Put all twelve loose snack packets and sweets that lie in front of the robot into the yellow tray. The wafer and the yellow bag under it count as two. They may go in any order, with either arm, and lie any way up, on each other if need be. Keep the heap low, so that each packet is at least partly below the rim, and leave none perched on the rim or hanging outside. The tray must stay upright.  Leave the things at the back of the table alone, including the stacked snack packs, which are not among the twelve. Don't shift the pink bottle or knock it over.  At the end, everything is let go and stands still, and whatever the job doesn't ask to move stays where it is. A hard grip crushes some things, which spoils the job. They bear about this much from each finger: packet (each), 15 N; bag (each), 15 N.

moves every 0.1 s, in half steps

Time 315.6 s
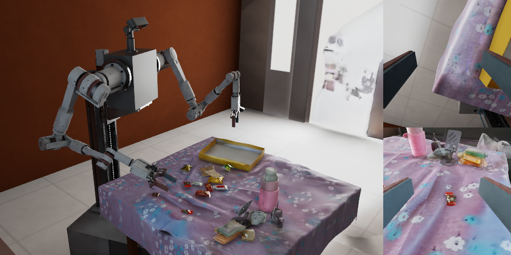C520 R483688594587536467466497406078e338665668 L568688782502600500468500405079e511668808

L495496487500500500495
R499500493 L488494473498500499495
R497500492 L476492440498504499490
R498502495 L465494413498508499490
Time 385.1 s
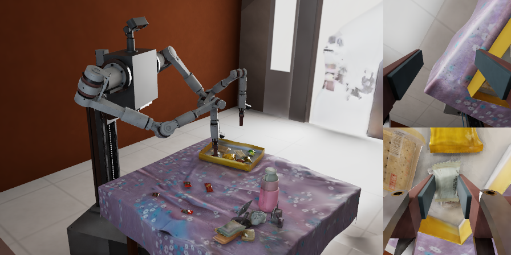C520 R535708724507599510489511401028e465649661 L577684780500600501488501401067e528651832

hold
hold
hold
R500498500500500500526
R498496499500500500526
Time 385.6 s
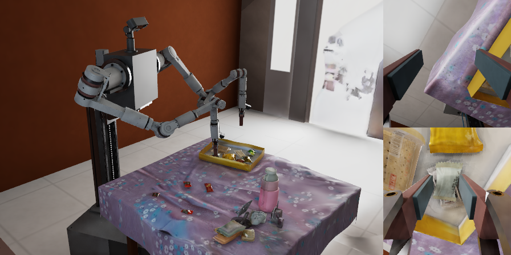C520 R535708724507599510489511401042e465649661 L577684780500600501488501401067e528651832

R499482497500500500519
R497470497
R494456467500508500500
R489448439499516502500
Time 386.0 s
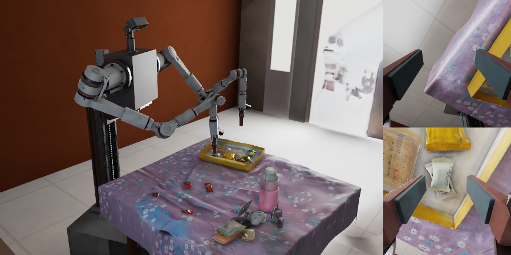C520 R533701719507599510485510402053e465650657 L577684780500600501488501401067e528651832

R487464403498534504500
R484478380498550504500e486532425
R482492373498560504500e478534428
R482500368498568506500
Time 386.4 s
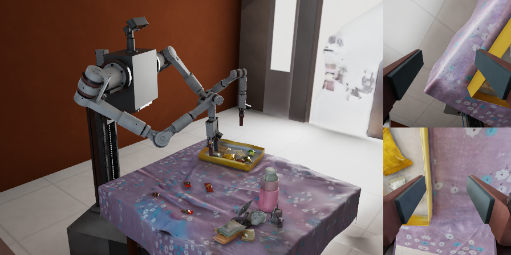C520 R530697694506600505448508415053e463655644 L577684780500600501488501401067e528651832

R480502372499572506500
R482502373499572506500
R481504370499570508500
R479504370497568507500
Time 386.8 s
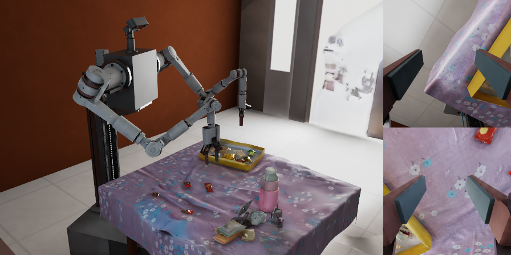C520 R526697667503600501411503455053e457661634 L577684780500600501488501401067e528651832

R480504378498556506500
R482506388498546504500
R485508407499532502500
R488508425499518502500
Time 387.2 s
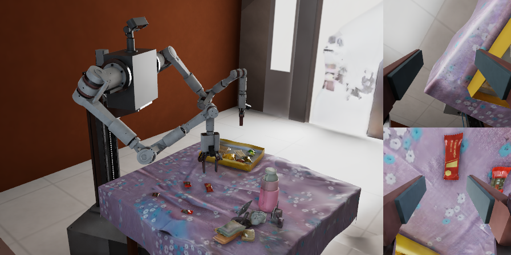C520 R523698645501600499401501483053e452664625 L577684780500600501488501401067e528651832

R492512453499508502500
R497516477
R498510490
R499502497
